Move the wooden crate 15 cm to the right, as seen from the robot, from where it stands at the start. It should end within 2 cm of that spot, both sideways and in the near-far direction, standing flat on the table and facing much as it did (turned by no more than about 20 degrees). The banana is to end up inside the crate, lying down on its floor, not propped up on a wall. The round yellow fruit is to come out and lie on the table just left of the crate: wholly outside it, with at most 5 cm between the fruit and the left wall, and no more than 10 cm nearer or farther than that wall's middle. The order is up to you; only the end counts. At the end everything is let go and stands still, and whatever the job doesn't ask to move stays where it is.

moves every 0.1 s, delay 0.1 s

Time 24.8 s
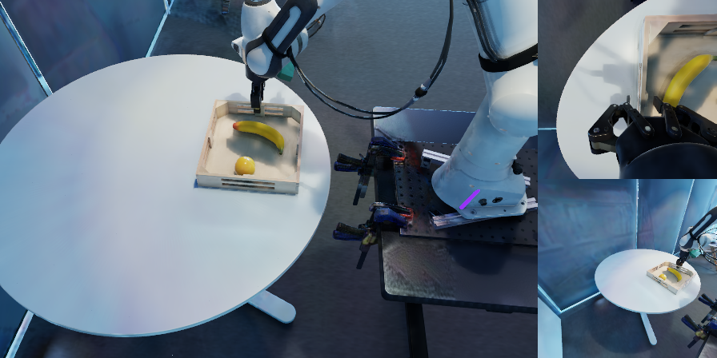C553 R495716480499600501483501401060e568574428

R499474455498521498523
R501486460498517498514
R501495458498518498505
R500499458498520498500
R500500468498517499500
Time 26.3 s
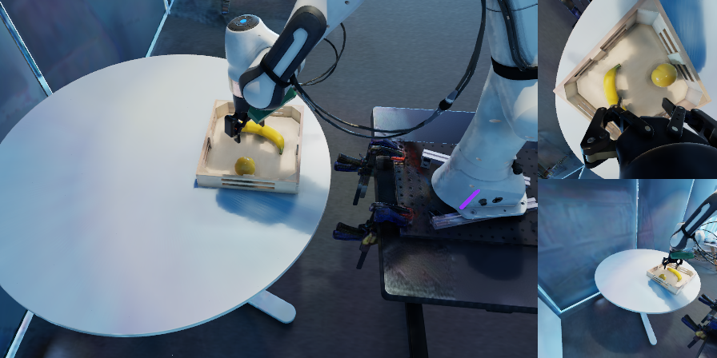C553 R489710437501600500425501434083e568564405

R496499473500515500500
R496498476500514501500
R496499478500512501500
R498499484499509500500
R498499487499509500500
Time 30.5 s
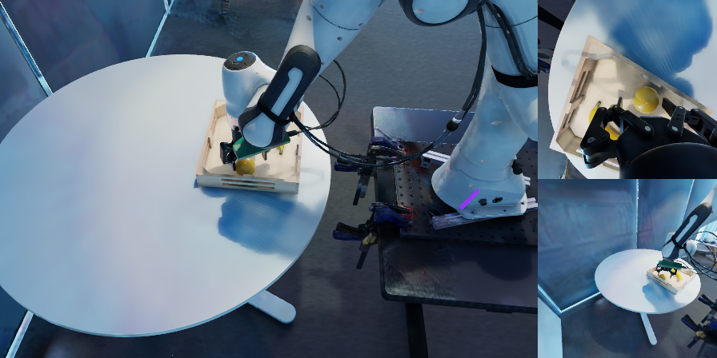C553 R490720421502600500408502460083e562569396

R490516502
R490513502
R490511501
R490510501
R490510501
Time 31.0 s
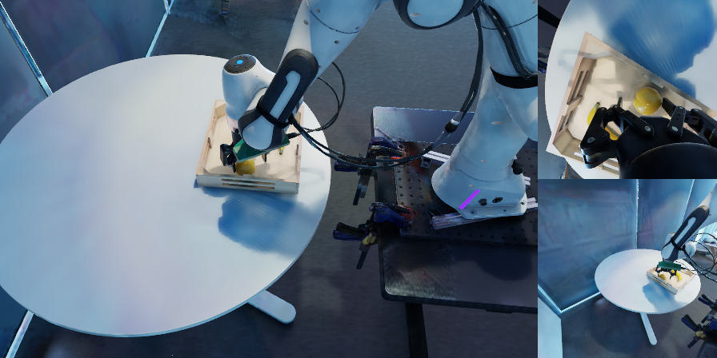C553 R489722421502600500408502460083e561571396

R492510501
R495508501
R497504501
hold
R500498499
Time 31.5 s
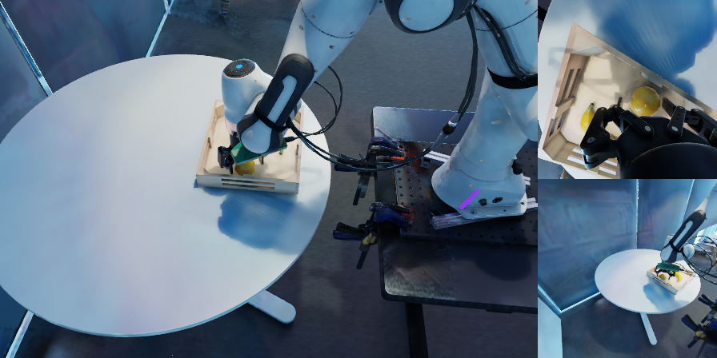C553 R487725422500600500408500461083e559573397

R500497499
R501497499
R502498499
R502498499
R502498499
R502498499
R502498499
R502498499
R502498499500500500460
R502498499500500500460
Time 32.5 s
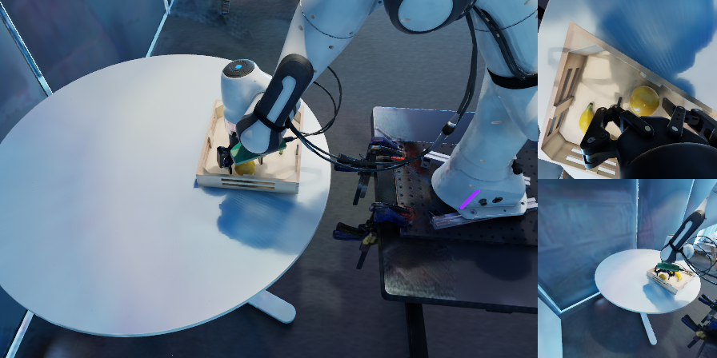C553 R487725422500600500408500461080e559573397

R502498499500500500460
R503498499500500500460
R503499499500500500460
R503500499500500499460
R502500500500500500460
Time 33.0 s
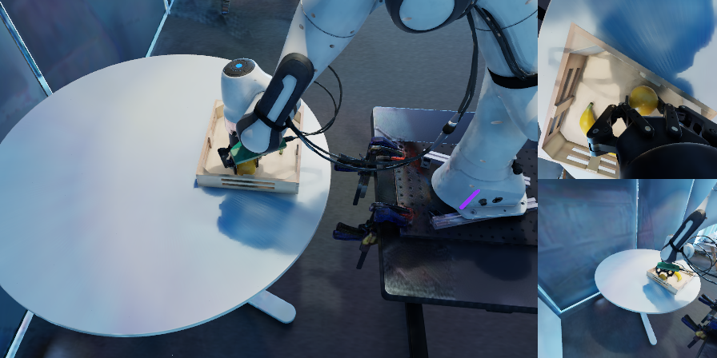C553 R487725422500600500408500461056e559573397

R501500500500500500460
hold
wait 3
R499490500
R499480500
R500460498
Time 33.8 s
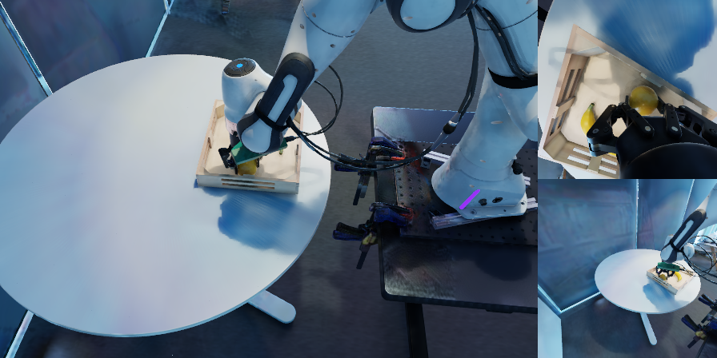C553 R487723421499600500408499461056e561570397

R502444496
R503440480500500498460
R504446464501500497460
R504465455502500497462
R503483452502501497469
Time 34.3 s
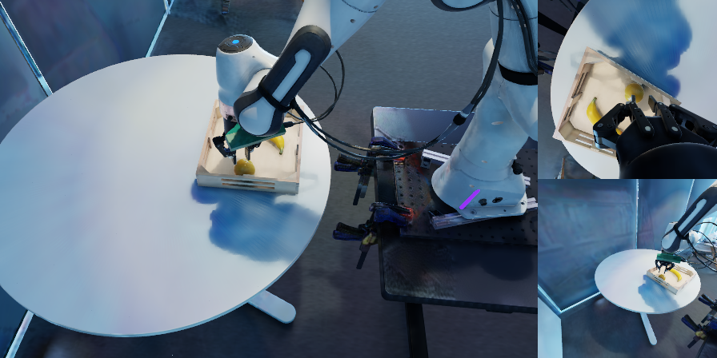C553 R484704412498600498409497459021e569562394

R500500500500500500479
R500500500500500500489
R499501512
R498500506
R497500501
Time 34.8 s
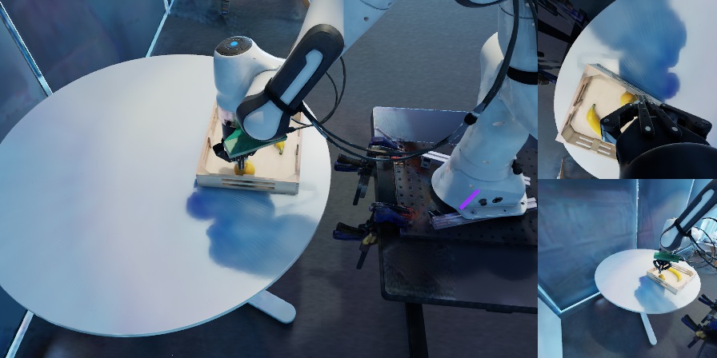C553 R485703407498600497409497459000e572560391

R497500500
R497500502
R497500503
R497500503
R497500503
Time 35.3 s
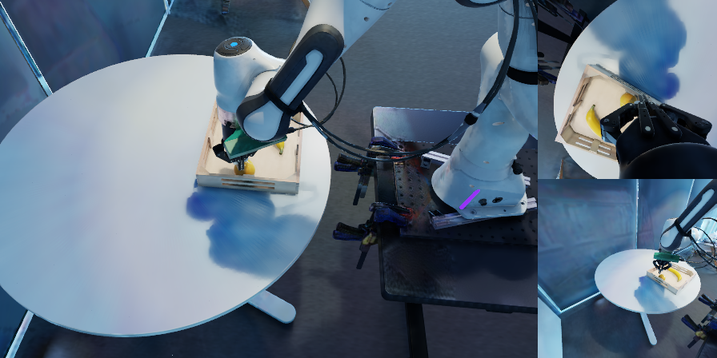C553 R485703406498600497409497459000e572560391

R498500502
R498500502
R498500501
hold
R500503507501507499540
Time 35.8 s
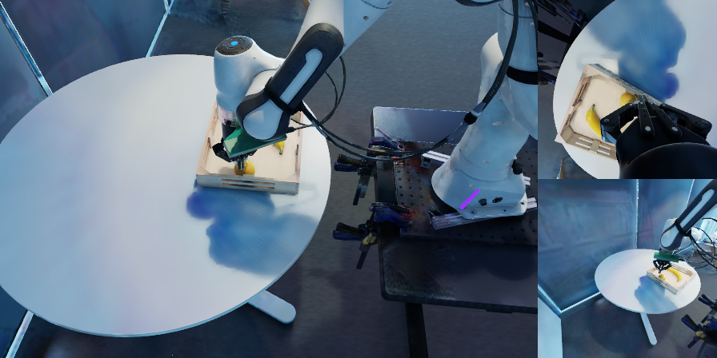C553 R485703407498600497409497459000e572560392

R501507514502515499540
R503511520502518498540
R504515524502517498540
R504517523502515498540
R502517520501513499540
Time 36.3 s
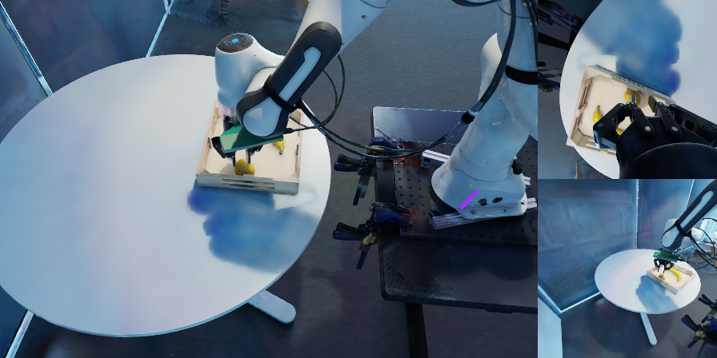C553 R486704412499600498403498475039e571560393

R501515516501511499540
R499513512501511499534
R498512510501511499525
R497511510501512500516
R497512510501512500507
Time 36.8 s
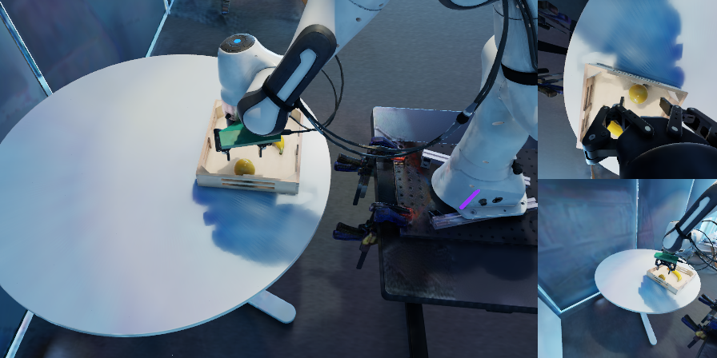C553 R487707417500600499401500486083e569562394

R498512509501512500500
R498510506500509500500
R497509504500507500500
R496507502500505500500
R496506501500504500500
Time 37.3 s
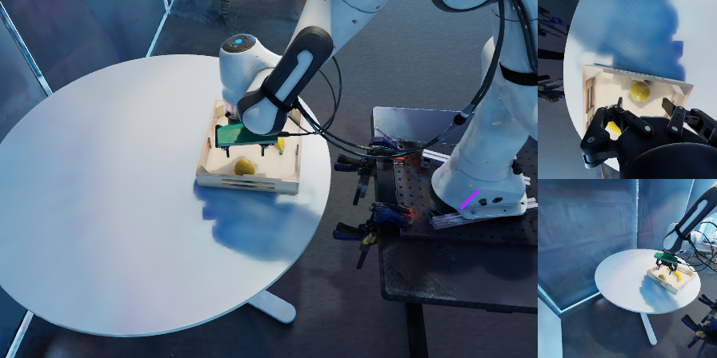C553 R488708419500600500400500494083e568562394

R496506501
R496506501
R497506501
R498505500
R499503500
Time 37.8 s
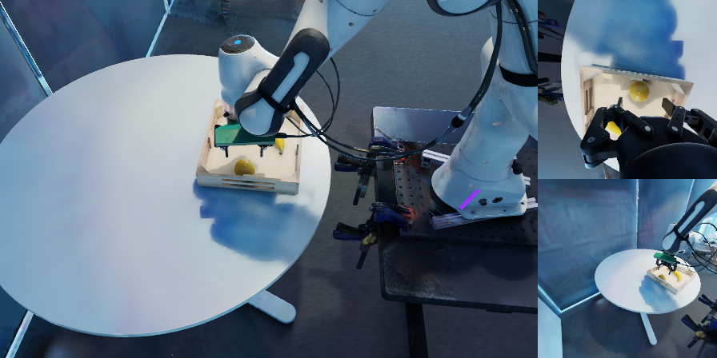C553 R487709419500600500400500497083e567563393

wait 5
R501499499
R501499499
R501499499
R501499499
R501499499
R501508499
R500517499
R500526499
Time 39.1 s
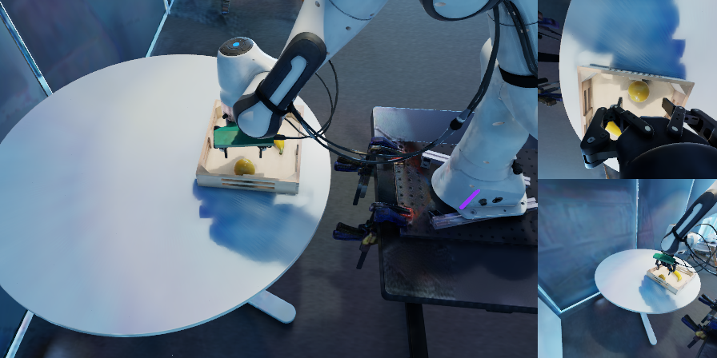C553 R486710419500600500400500498083e566565392

R499531499
R498532500
R496528501
R495523502
R494519502
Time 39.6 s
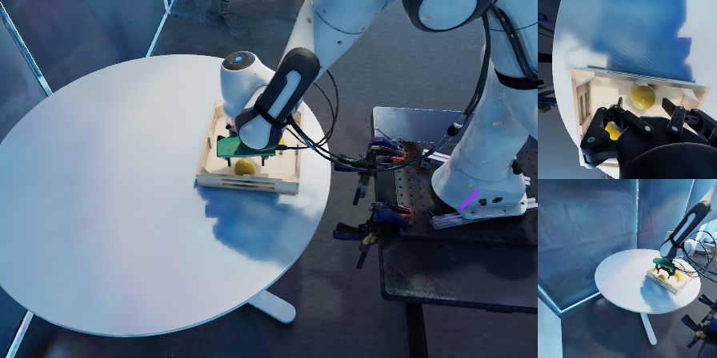C553 R488719419501600500400501498083e562569392

R494516501
R494515501
R494515500
R495515500
R495513500
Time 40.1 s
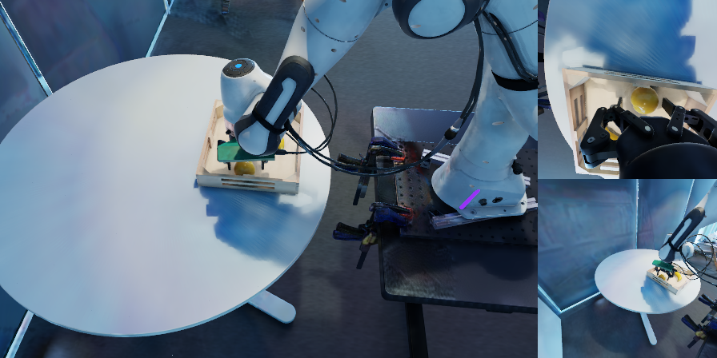C553 R488723419501600500400501498083e560572393

R495510501
R495507501
R495505501
R495505500
R497505500
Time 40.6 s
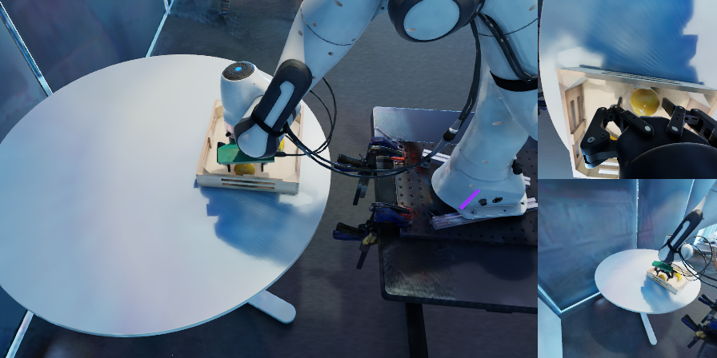C553 R487725419500600500400500497083e559573393

R498504500
R499502500
hold
hold
hold
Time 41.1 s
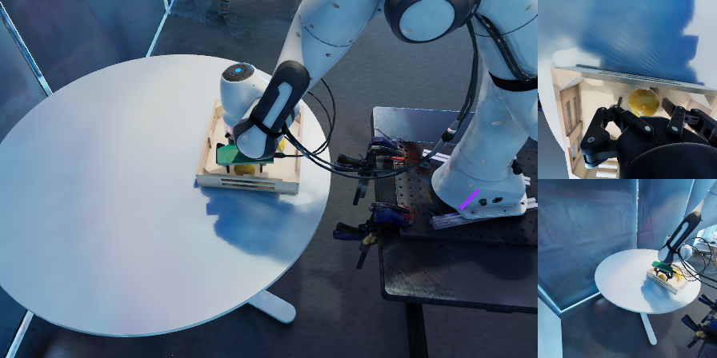C553 R486726419500600500400500497083e558574394

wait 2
R501499500500500500460
R501499500500500500460
R501499500500500500460
R501499500500500500460
R501499500500500500460
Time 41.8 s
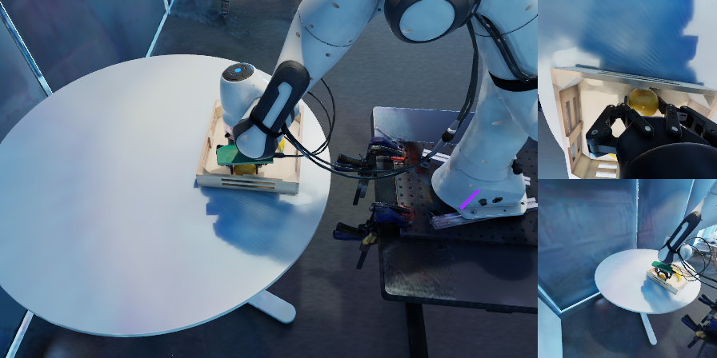C553 R486725419499600500400499497057e558574394

R502500500500500499460
R502500500500500499460
R502500500500500499460
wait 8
R502488501
R501477502
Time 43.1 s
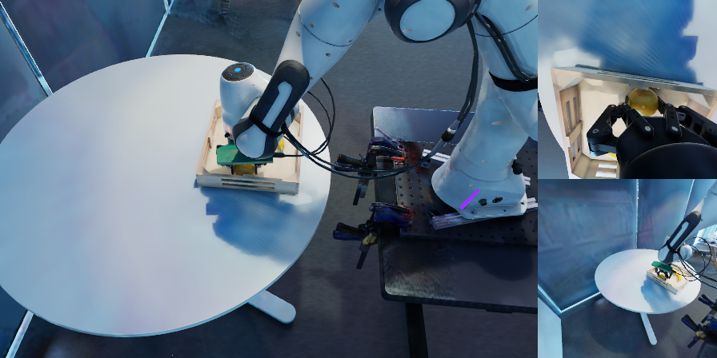C553 R486725419500600499400500497057e559573393

R500456501
R499437500
R498433483
R500436466
R502456453
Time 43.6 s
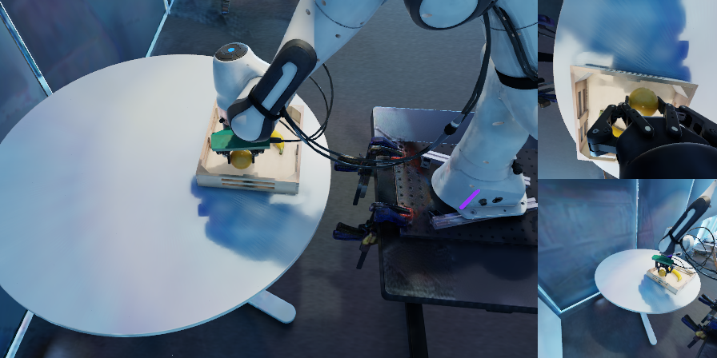C553 R484709417501600498400501497057e565566391

R503476448
R503491452
R502508460
R500519466
R498525472503501501490
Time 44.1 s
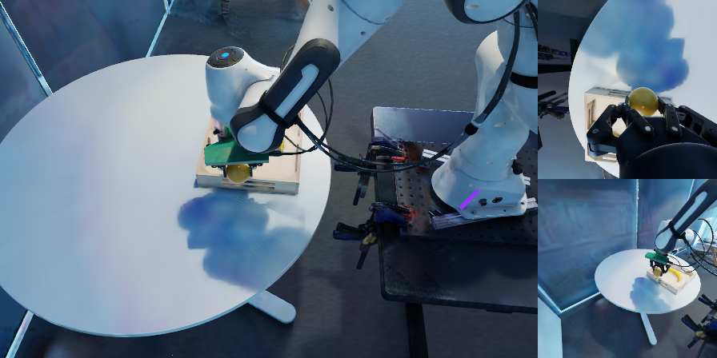C553 R485705398502600498400502496057e569562385

R495535483503501502490
R493539492503501503490
R491538498502501503490
R489534500501502504490
R487526499500502504490
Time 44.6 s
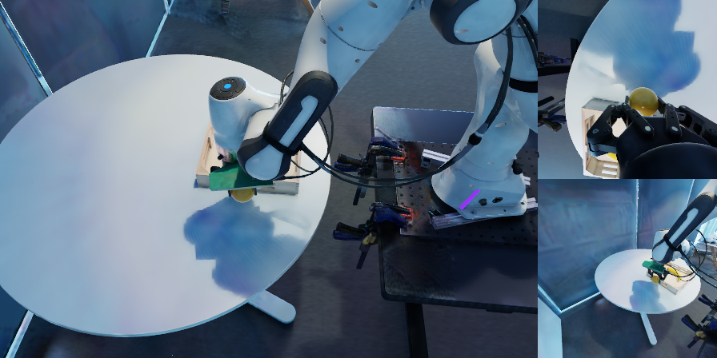C553 R487717394503600501400503495057e565567382

R486521499499502504490
R486517498499502504490
R486514498499501504490
R487513498499501504490
R487513498499501504490
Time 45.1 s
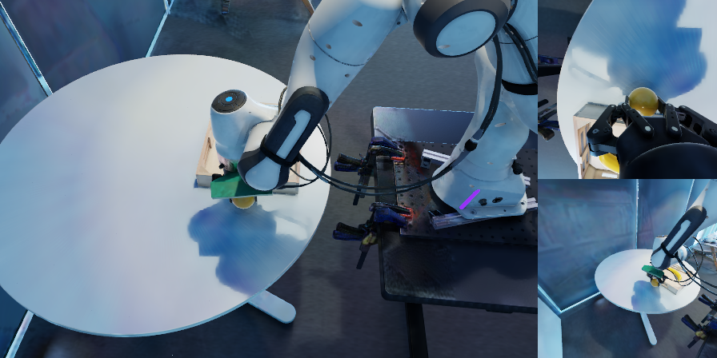C553 R487723394503600501400503496057e561571381

R487513498499501504490
R487513499499501504490
R488510499499501504490
R488507498499500504490
R488505498499500504490
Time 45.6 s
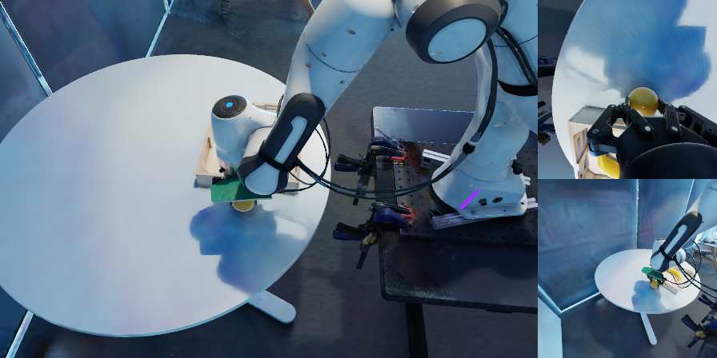C553 R486726394503600501400503497057e560573381

R488503498499500504490
R488502498499500504490
R488502498499500504490
R490503499
R494503500
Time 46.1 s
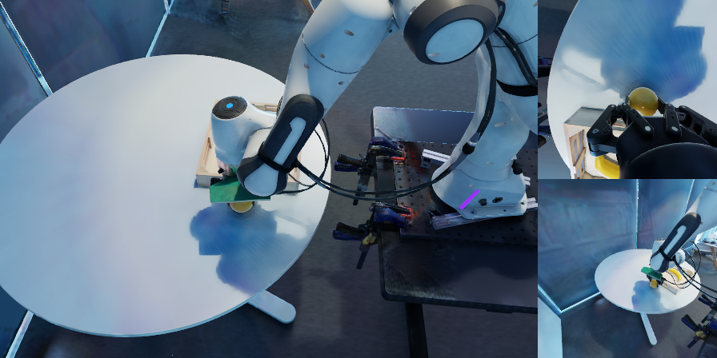C553 R484726393501600500400501496057e559574382

R497502500
hold
hold
hold
R501500500500500500516
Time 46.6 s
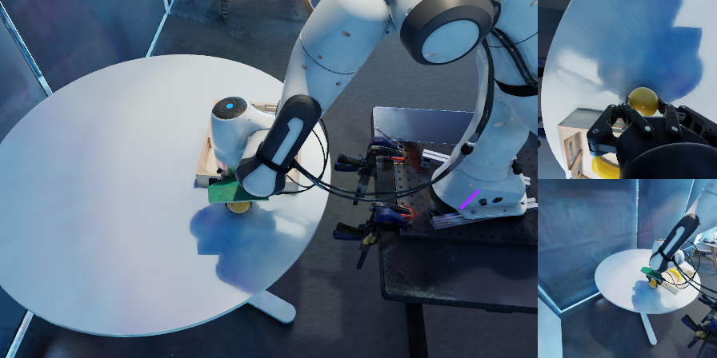C553 R483727393500600500400500496057e559575382

R501500500500500500516
R501500500500500500516
R501500500500500500511
hold
hold
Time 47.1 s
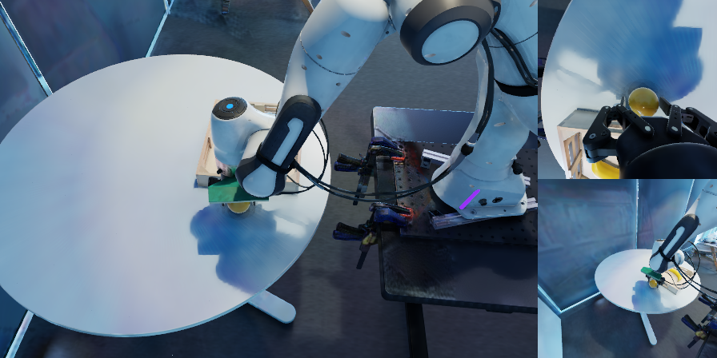C553 R483727393500600500400500496073e559574382

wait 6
R501490500
R501481500
R501461500
R502443500
R506430500
R511423500
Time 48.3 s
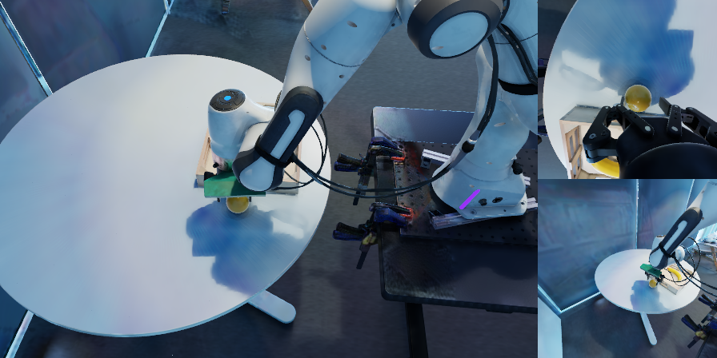C553 R480717393497600499400497497073e563570383

R515432500501500497500
R517444501502501496500
R518465502502501496500
R517481503503501496500
R516492504503502497500
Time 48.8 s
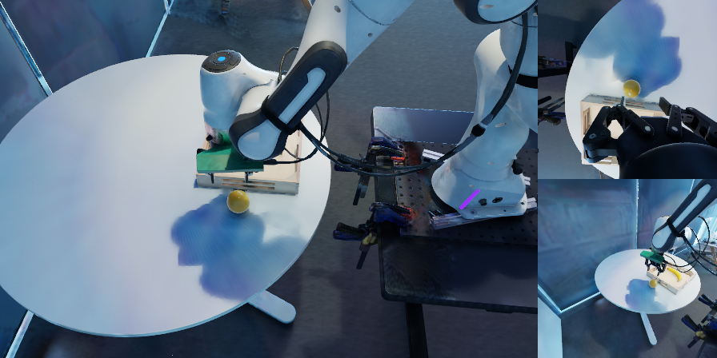C553 R480699392497600497400497495073e572560384

R514496504503502497500
R512496504503501497500
R510495504503501497500
R509494503502501498500
R507494501
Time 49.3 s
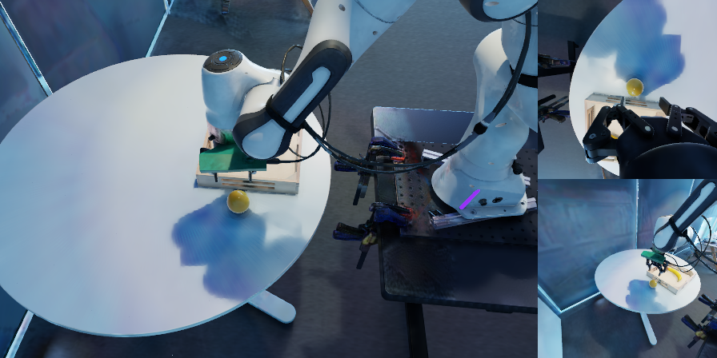C553 R482699393499600500400499496073e573559384

R504496500
R502498500
hold
hold
hold
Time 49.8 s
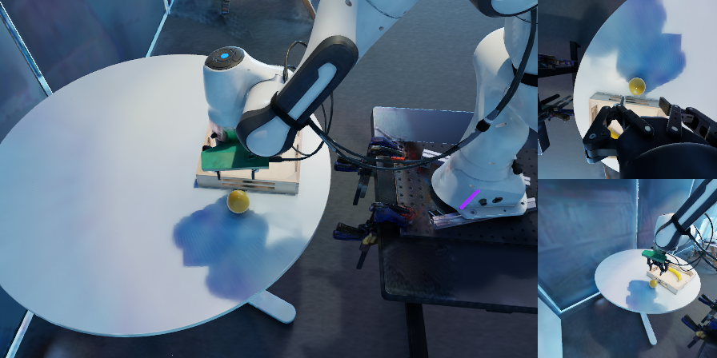C553 R484698393500600500400500497073e575558384

hold
hold
hold
hold
hold
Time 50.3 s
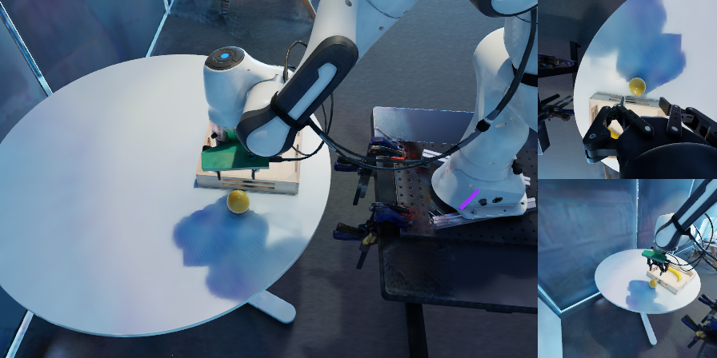C553 R484698393500600500400500497073e575558384

hold
hold
hold
hold
hold
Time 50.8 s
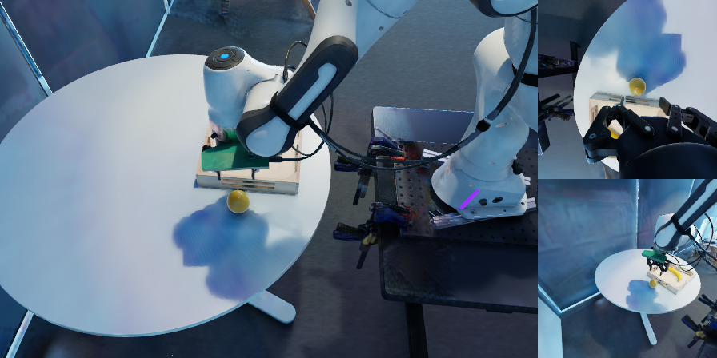C553 R484698393500600500400500497073e575558384

hold
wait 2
R498500500
R498500500
R498500500
R498500500
done
